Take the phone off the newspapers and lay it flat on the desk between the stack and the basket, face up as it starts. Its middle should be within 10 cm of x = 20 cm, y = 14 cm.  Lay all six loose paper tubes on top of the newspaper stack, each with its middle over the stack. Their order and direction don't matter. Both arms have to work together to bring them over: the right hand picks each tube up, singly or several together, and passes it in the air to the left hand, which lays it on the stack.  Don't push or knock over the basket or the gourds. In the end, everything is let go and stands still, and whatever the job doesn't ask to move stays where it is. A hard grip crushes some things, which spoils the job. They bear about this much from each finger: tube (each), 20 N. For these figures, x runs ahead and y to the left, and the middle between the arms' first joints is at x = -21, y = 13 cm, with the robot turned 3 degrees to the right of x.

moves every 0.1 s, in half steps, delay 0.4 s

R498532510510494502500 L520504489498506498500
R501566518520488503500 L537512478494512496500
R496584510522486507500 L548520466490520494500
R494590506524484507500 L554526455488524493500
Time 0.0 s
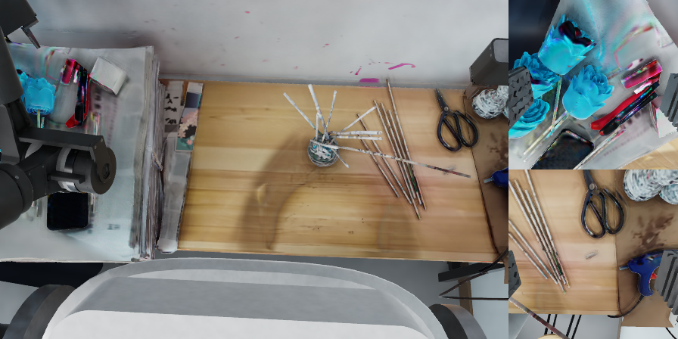C572 R612704351498600502600502495080e622695289 L398688361499600502577500564080e419684311

R490588502526484507500e513550395 L544530450488526491500
R488586497526482507500e517544391 L531532444486528491500
R492580492524482505500 L519532443484526493500
R488574491524484505500 L511532443484524495500
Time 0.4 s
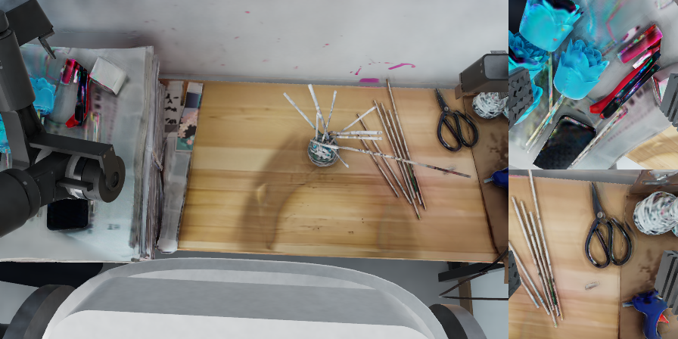C572 R610717358492597523599506508080e622702276 L408691355503600496585500553080e422686308

R488568491526482505500 L508530450486520497500
R490564490526482505500 L506526456488518497500
R498558492526484505500 L506522464490514496500
R502554492526486505500 L507518472492510498500
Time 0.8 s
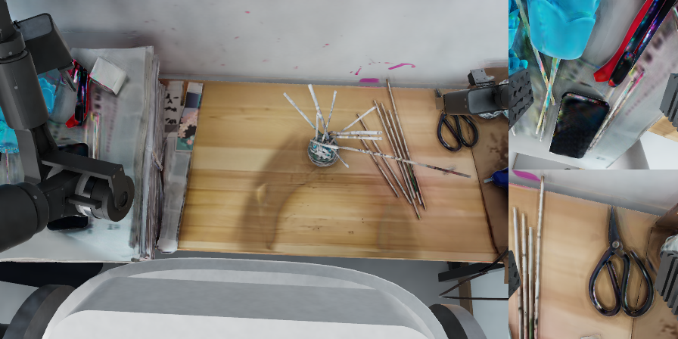C572 R606731361482588544597508524080e622711255 L413696343507599484594499533080e425690303

R506546492526488503500 L503512484496506500500
R510542492528488503500e525496427 L500506494
R513534479530494505500e520492415 L498504498
R514532461528498505500 L498504498
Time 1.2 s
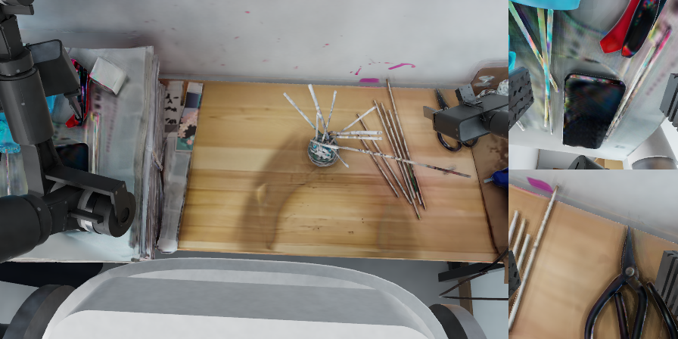C572 R603739362471573562592504538080e623714236 L415700336507597477597499522080e425693299

R499524430526504507500 L498504498
R487522400522512509500 L498504498
R467522389517512511500
R449524388509510512500
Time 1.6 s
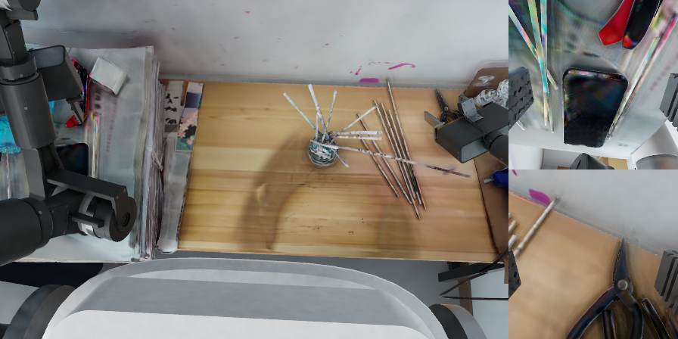C572 R606742361466553578590495543080e624712218 L415700335507597477598499522080e425694298

R439520403504506508500
R436520415500504508500
R443516437500502508500e443476445
R450514450e450480460
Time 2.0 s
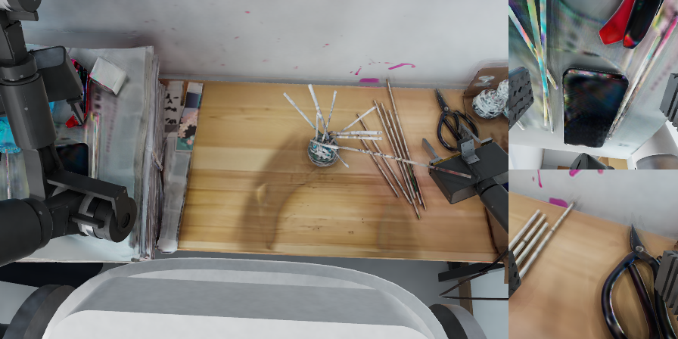C572 R601743342470537588594495534080e616708194 L415701335506597476598499522080e425694298

R460510466498498504500
R467510474
R481510485
R494508490
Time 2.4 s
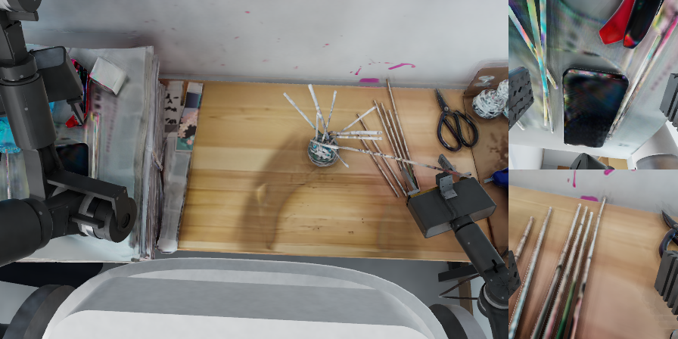C572 R589745329471534589595498532080e606703181 L415701335506597476598499522080e425694298

R498506494
R498506496
R498506496
R498506494
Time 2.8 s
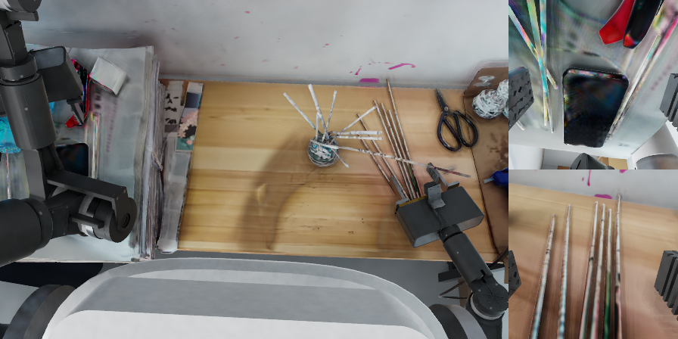C572 R585746326470534589595499532080e602701178 L415701335506597476598499522080e425694298

R500504496
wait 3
L502506496498502498500e506500496
L505518486496506496500e521504483
L509530470494510494500e539508468
L512536459492512492500e548508462
L512532459492512492500e546506464
L509520470494508494500e531502475
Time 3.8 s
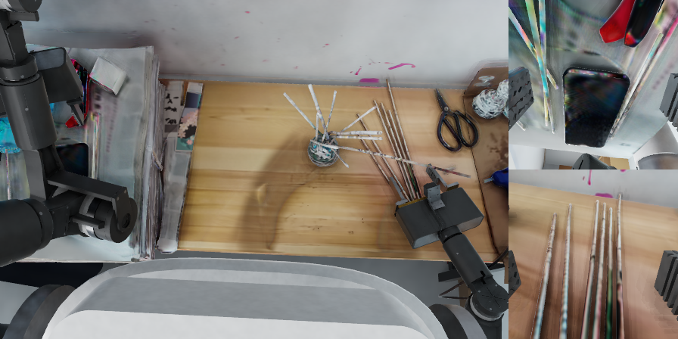C572 R585746326470534589595499532080e602701178 L415702333507597475598498519080e428695296

L505510488e514500489
L504502498
hold
hold
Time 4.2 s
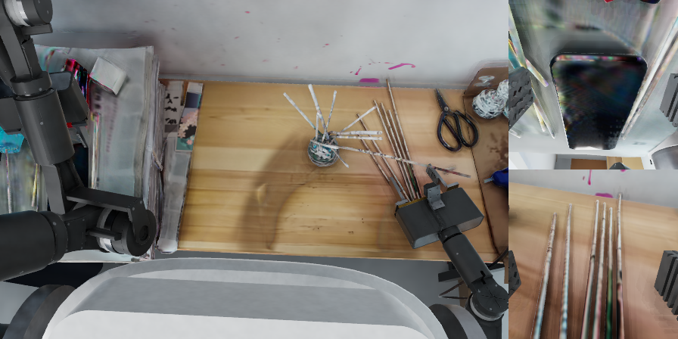C572 R585746326470534589595499532080e602701178 L417708326509595469599494511080e435696290

hold
L498502500
L496502500500498500500
hold
L500502498
L500504498
L500506498
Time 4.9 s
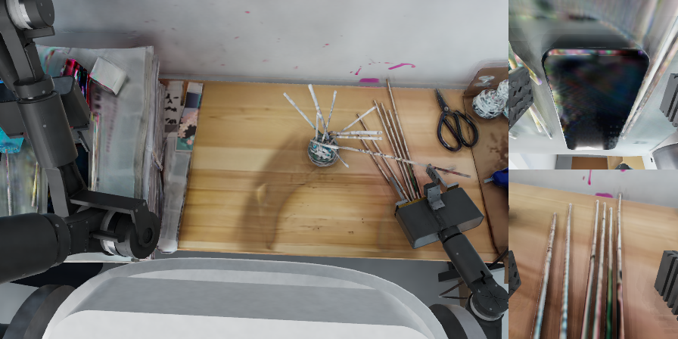C572 R585746326470534589595499532080e602701178 L417709326509595469599494511080e436696289

L500506500
L500504500
L500504498
L500506498
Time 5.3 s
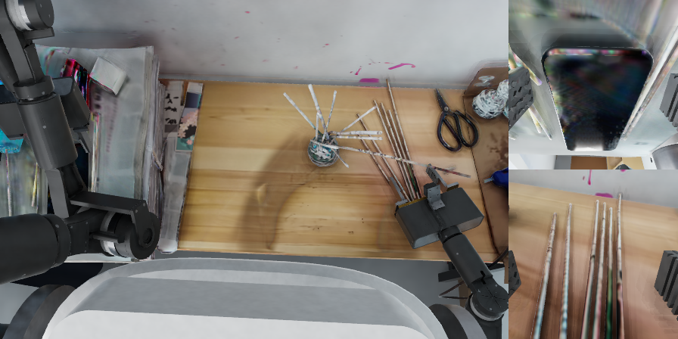C572 R585746326470534589595499532080e602701178 L417710325509595469599494511080e436696289

L500506498
L500504498e488508497
L500504498e486508497
L496506498
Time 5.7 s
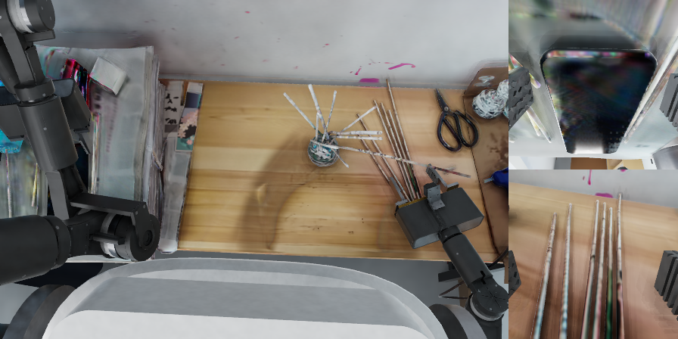C572 R585746326470534589595499532080e602701178 L417711325509595469599494511080e436697288

L498506498
hold
L500502500
L500504500
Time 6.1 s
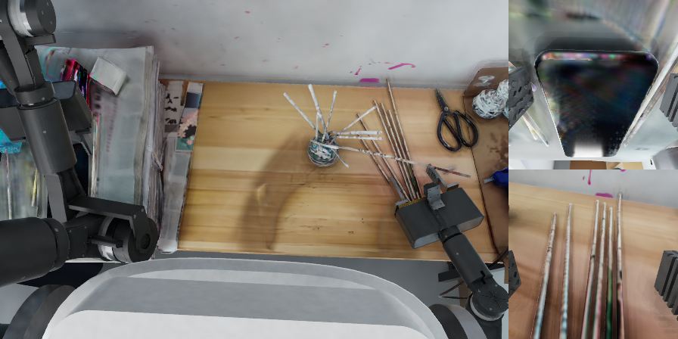C572 R585746326470534589595499532080e602701178 L417712325509594469599494512080e435698287

L500504498
L500504498
L500504500
L500504500
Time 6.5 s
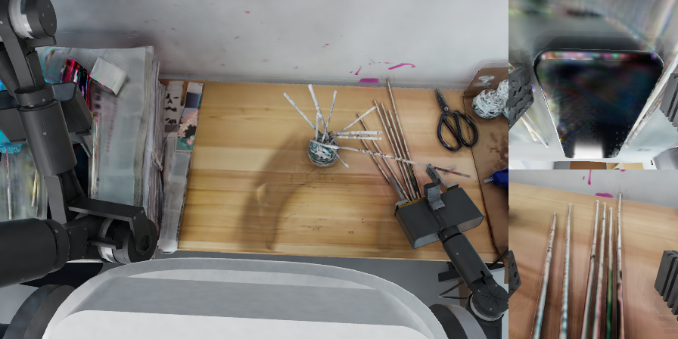C572 R585746326470534589595499532080e602701178 L417712324509594469599494512080e434698286

L500504500e488506497
L498506500e486508497
L496506500
L500506498
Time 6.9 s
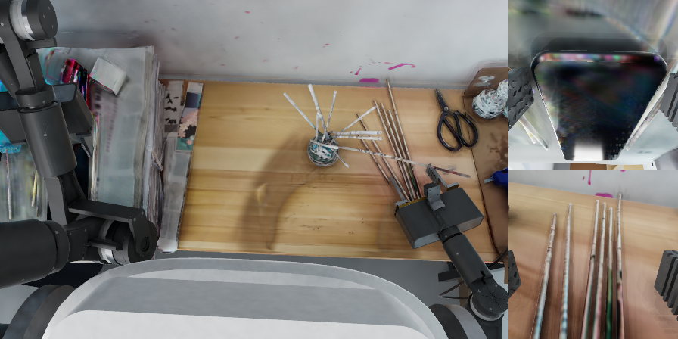C572 R585746326470534589595499532080e602701178 L417713324509595469599494512080e434699286

L500506498
L500500500
L500500500
L500500500
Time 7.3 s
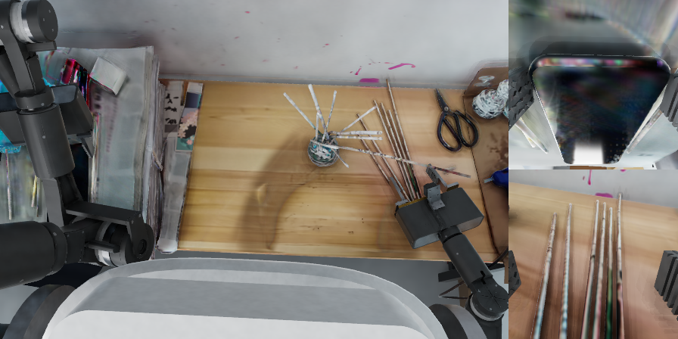C572 R585746326470534589595499532080e602701178 L417714324509595469599494512080e433699285

L498498500
L498496502
hold
R496504506 L500500500500500500480
R491508512 L500500500500500500480
R489512517 L498500500500500500489
R489512517 L500500500500500500489
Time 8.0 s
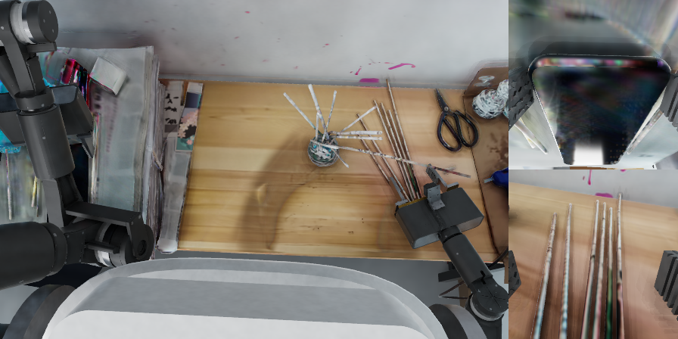C572 R585746326470534589595499532080e602701178 L417714324509595469599494512080e433700285

R493512512 L500500500500500500489
R494514510
R496512506
R498510502
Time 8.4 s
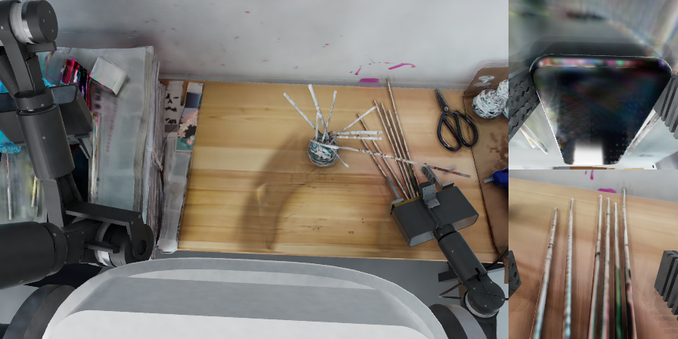C572 R583749328469535589594500533080e601702180 L417714324509595469599494512072e433700285

R498508500
R498506502 Le488506499
R500504502 Le488506499
hold
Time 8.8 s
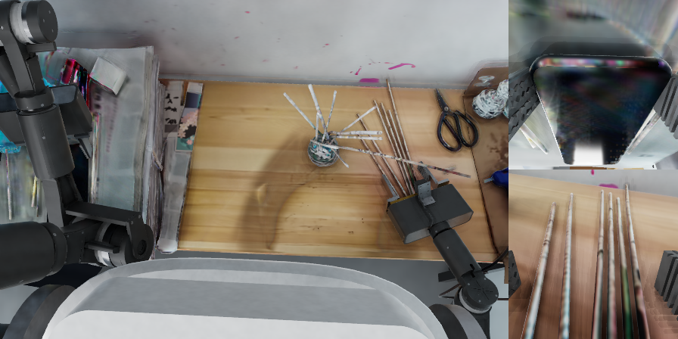C572 R582752329470535589594499533080e600704182 L417714324509595469599494512072e432700285

hold
hold
hold
hold
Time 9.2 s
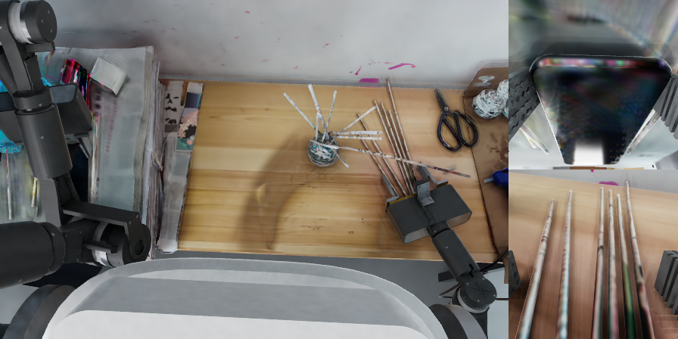C572 R582752329470534589595500533080e599704182 L417714325509595469599494512072e431700286

hold
hold
R500500500500500500495 L508498506502498500490
R500500500500500500495 L516494509502496500490
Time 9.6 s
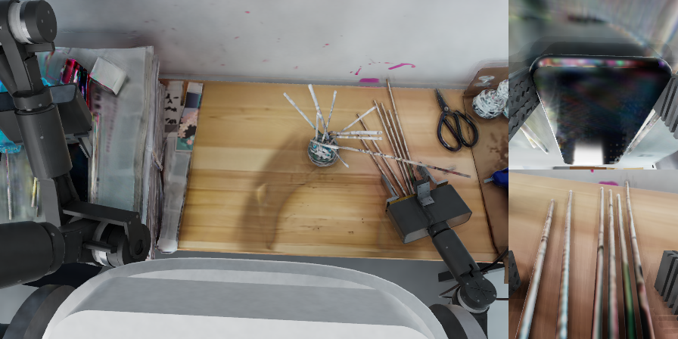C572 R582752329470534589595500533080e599704182 L417714325509595469599494512072e431700286

R500500500500500500490 L525490515502496500490
R500500500500500500490 L531488519504494500490
R500500500500500500490 L543486522506496500490
R500500500500500500490 L553486526
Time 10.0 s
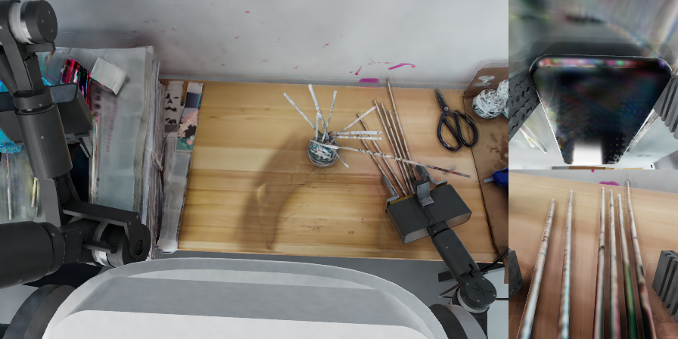C572 R582752329469534589594500533076e599704182 L418713325510595470599494513072e432699286

R500500500500500500490 L569488525504504500490
R500500500500500500490 L579490524504508502490
R500500500500500500490 L585492522502508500490
R500500500500500500490 L587492522500506500490
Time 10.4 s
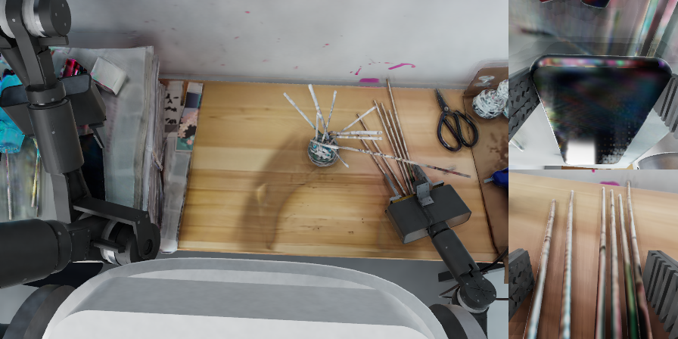C572 R582752329469534589594500533060e599704182 L427711330511596472598494517072e436697287

R500500500500500500490 L589494520
R500500500500500500490 L589496518
R500500500500500500490 L587506514
R500500500500500500490 L587514512500500500490
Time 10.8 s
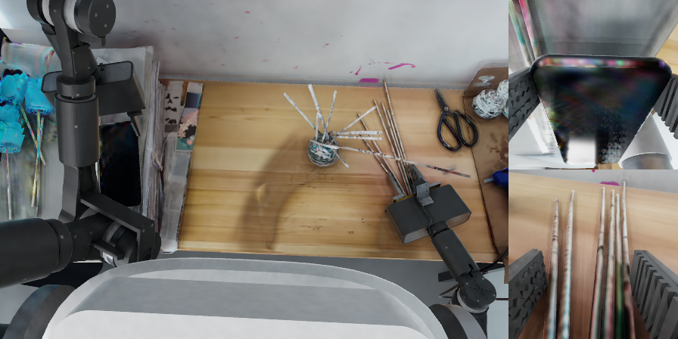C572 R582752329469534589594500533045e599704182 L445709335509596474599494513072e437696290

R500500500500500500490 L580532504498494500490
R500500500500500500493 L574548499498492500490e492504500
R500496500500500500495 L566562493496490500490e490510492
R500492500500500500495 L554570492494488502490
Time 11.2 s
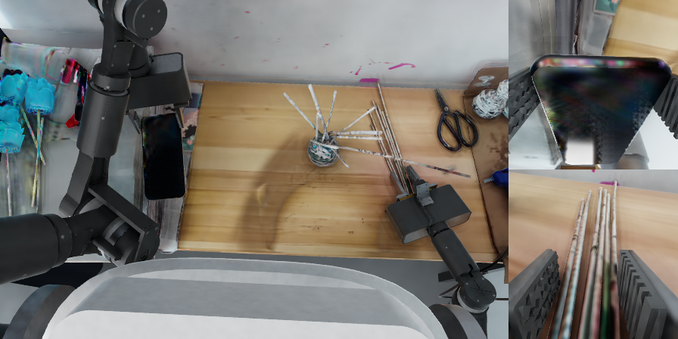C572 R582752329469534589594500533030e599704182 L465710338510596474599494513072e438694293

R500490498500500500495 L552574492494484500490
R500488496500500500505 L554576493496482498490
R502488496 L544578492496486500490e478514495
R502488494 L534578494496488500490e468512501
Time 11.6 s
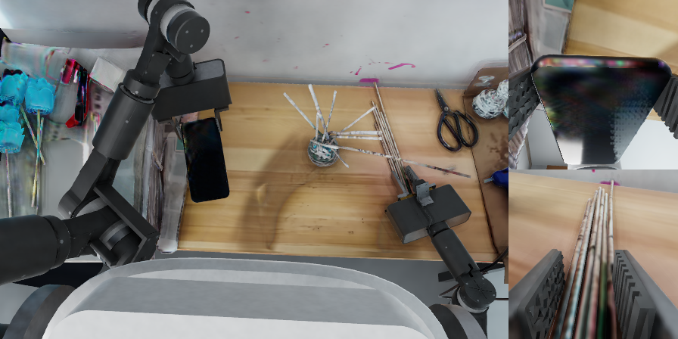C572 R582752329469535589594500533028e599704182 L480722338512596473597494522072e437695292

R502492496 L514568499498492502490
L508558498498494502490
L506546498e468506509
L502536498e459504520
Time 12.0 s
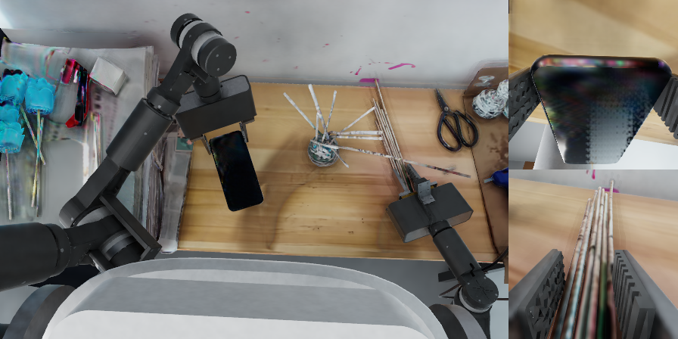C572 R582749329469534589594500533028e600703181 L491738338517595473594493534072e436697289

L492530502
L496524502
L500518500e469498517
L500514498e461498524
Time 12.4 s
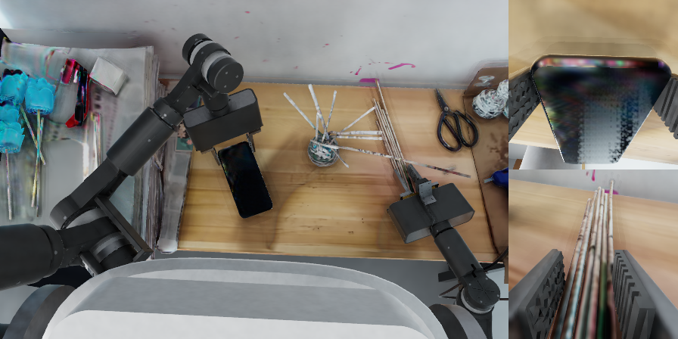C572 R582749329469534589594500533028e600703181 L493749337517594472593494537072e431698290

L490510504
L494502502
hold
hold
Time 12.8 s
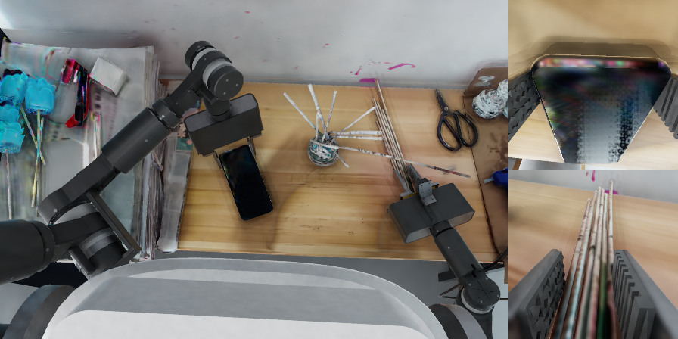C572 R582749329469534589594500533028e600703181 L493753337517594472593494536072e427698293

R499498478500496502500 L500500500500498500514
R498494458500492502500 L500500500500498500509
R501494436500488502500 Le477494519
R504492420502486502500 Le469492525
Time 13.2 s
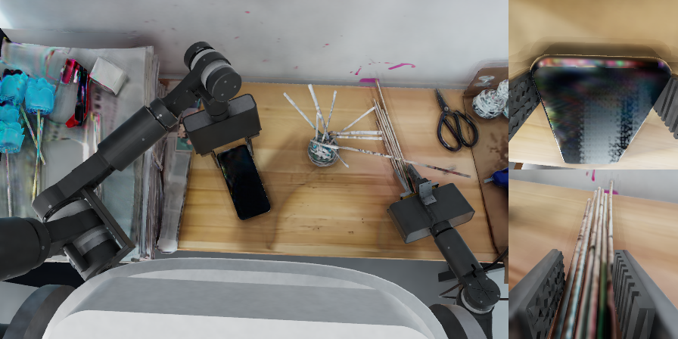C572 R582749329469534589594500533028e601702179 L492753337517594472593494536072e424698294

R506494404500484504500 L492492504
R505494394500482506500 L500482500
R505496390500482504500e495450440 L508474496
R505496392500482504500e490452446 L508470494498496500500e479486527
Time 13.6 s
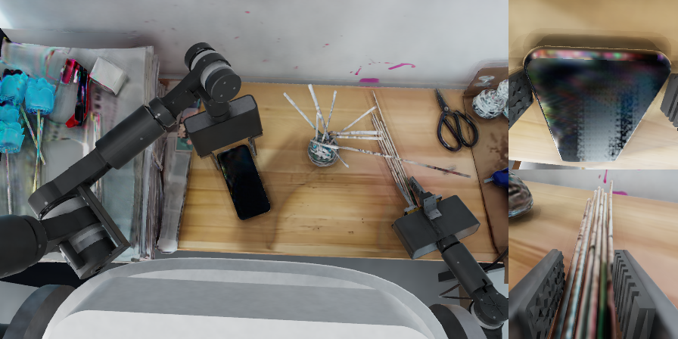C572 R582746317461532586591501541028e604697172 L492753337517595472593495537081e423698296

R495496398498480506500 L512466491498492502500e477484531
R483498401496478506500 L506466494500492504500
R465502432496478504500e509478480 L513466487498492504500
R448502462494480504500e500498498 L517466485496490504500
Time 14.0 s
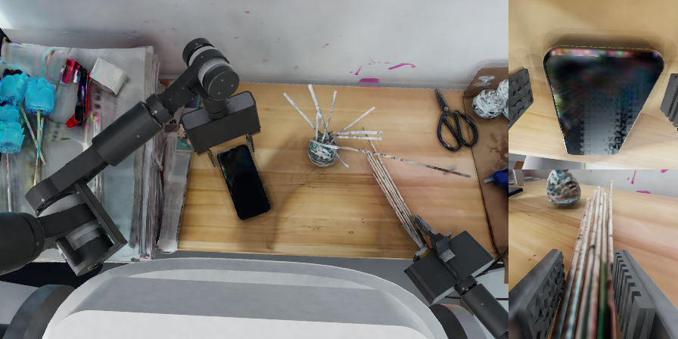C572 R582744294447528580584503554028e607688160 L493748336517594471592495538081e422697298

R428498503496484506500 L521468481494486504500e499484520
R409496530498484506500 L523470479494484504500e497484522
R406492548500488506500 L519476481494484506492
R408492554500490506500e466548550 L523480479494484506492
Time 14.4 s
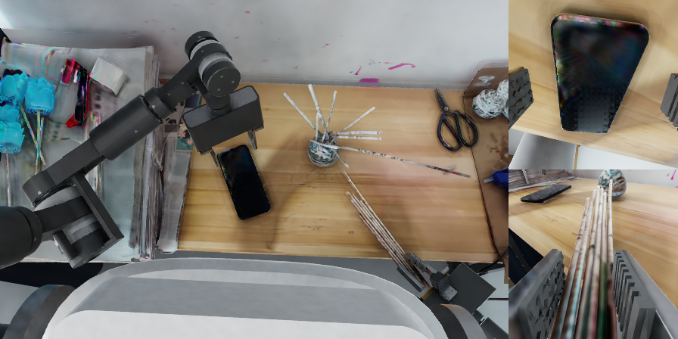C572 R575744278434529570574509566028e608683156 L494741335515595472589499545081e422695300

R409490558502492506500e454548554 L527484477494484506494
R411488566504494506500 L527488475492484504500e501488514
R413488564502496506500 L527496473492484504495e495488516
R415488564502496506500 L519504477492484506500
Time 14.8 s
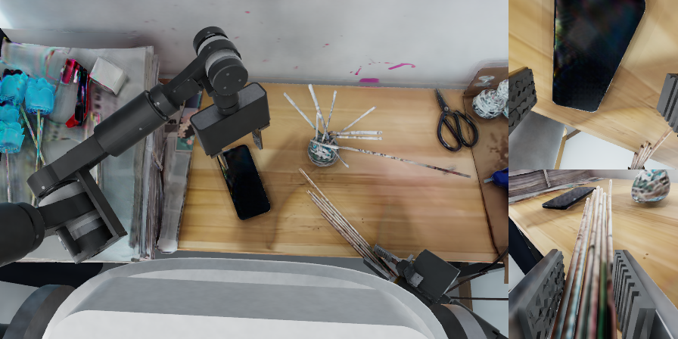C572 R556744286426528562566513574028e606690163 L498736332514594470582505557074e424693302

R426488553502496504500 L521510477492486504495
R440488547 L521514477494486504500
R452492536500500504500 L517518481494490502500e492496508
R459492530 L513520483496494502500e485494515
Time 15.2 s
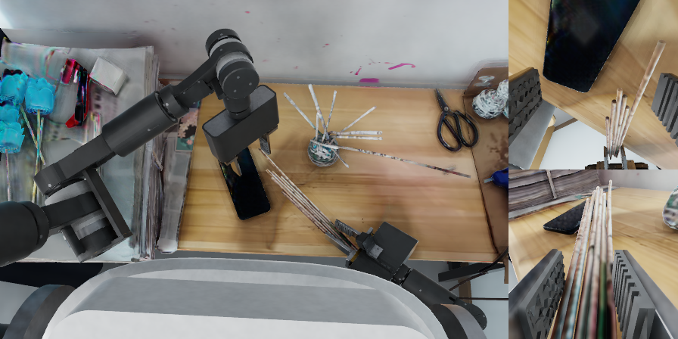C572 R537742299423524559563515576028e598698173 L503734328514594468574511566069e427692302

R469494523 L502522492
R475494519 L504520490
R486496511 L504518490
R496498504 L502514492496498500500
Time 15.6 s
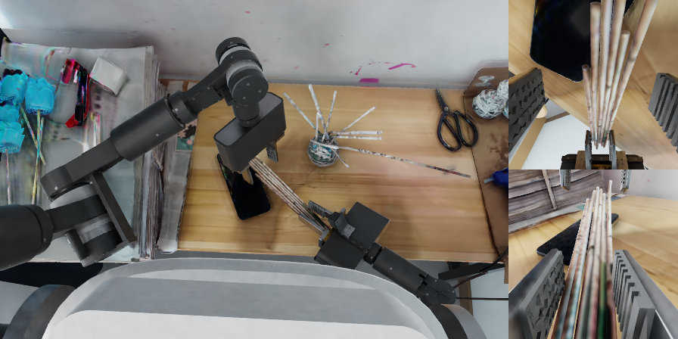C572 R526741306422523558562516577028e592702181 L507737325516593466568515571065e429692301

L502508492
L500504494
L500502494e487494513
L500502494
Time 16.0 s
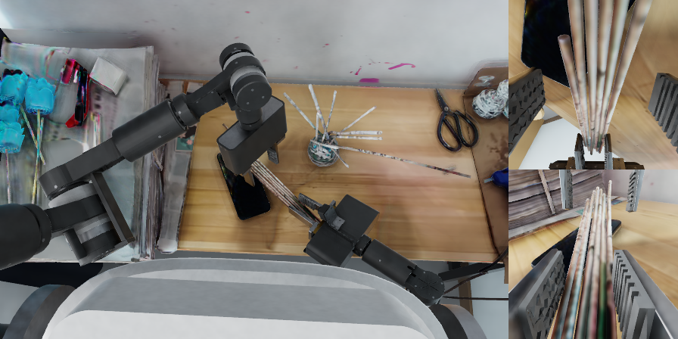C572 R523741309422523559562516577028e589703183 L508741325515593466568515572065e428692301

L498504494
L500502494
hold
hold
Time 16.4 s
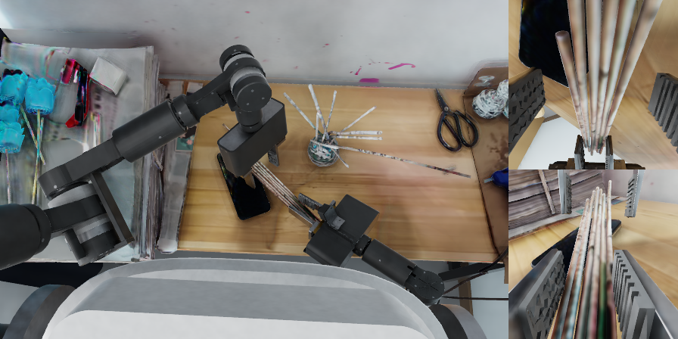C572 R523741309422523559562516577028e589703183 L508741324515593465568516572065e428692301

hold
hold
hold
L500500500500500500495
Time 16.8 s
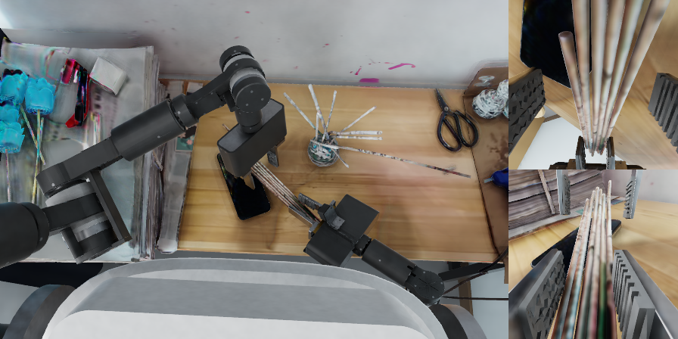C572 R523741309422523559562516577028e589703183 L508741324515592465568516572065e427692302

L500500500500500500495
L502498500500500500490
L502498500500500500490
L500498502500500500490
L500500500500500500490
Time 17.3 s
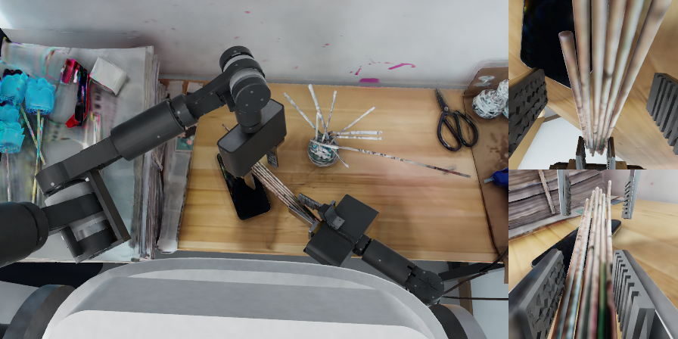C572 R523741309422523558562516577028e589703183 L508741324515592465567516572062e427692302

L500500500500500500490
L500500500500500500490
L500500500500500500490
L500500500500500500490
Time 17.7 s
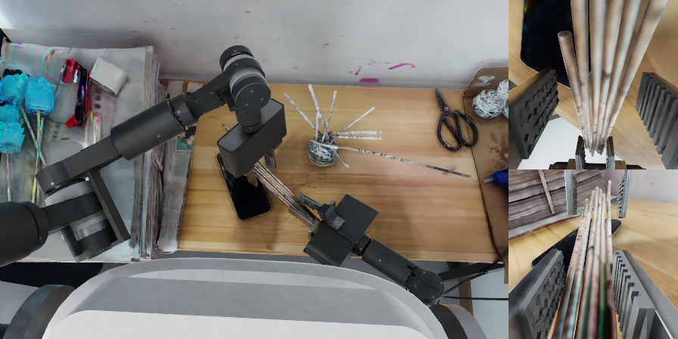C572 R523741309422523558562516577028e589703183 L508741324515592465567516572046e427692303

L500500500500500500490
L500500500500500500492
L500500500500500500495
hold
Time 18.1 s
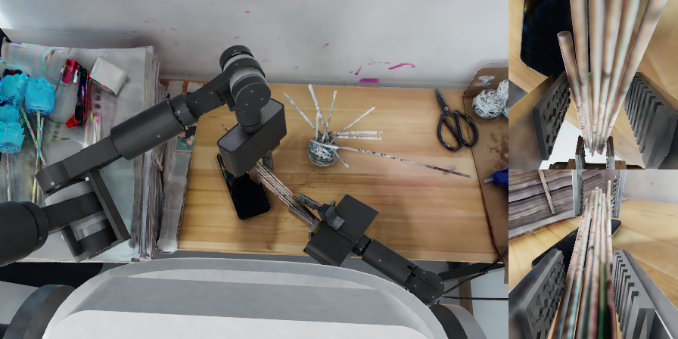C572 R523741309422523559562516577028e589703183 L508741324515592465567516572031e427692303

R500500500500498500519
R500500500500498500519 L500500500500500500506
R500500500500500500506
hold
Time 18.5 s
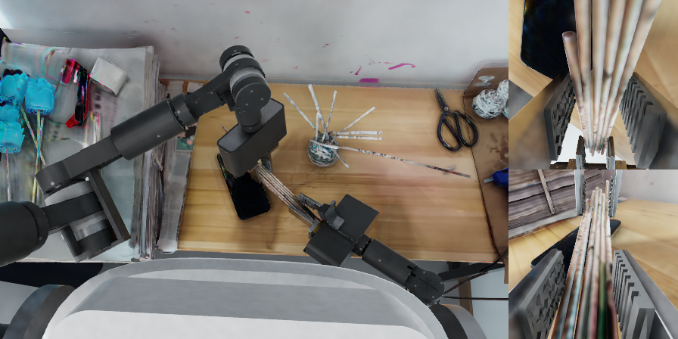C572 R523741309422523559562516577028e589703184 L508741324515592465567516572028e427692303

hold
hold
R512492491500500500514
R521484483500500500514
